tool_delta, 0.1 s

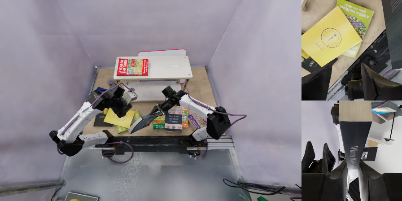R -2 737 301, -76 53 -39, 52 13 -84, 15. L -183 707 322, 29 92 28, 63 4 -78, 50. Camera 952, -1 87 49, 100 1 0

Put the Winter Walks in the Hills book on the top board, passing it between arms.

R501505497501517488485 L473466513508492499501
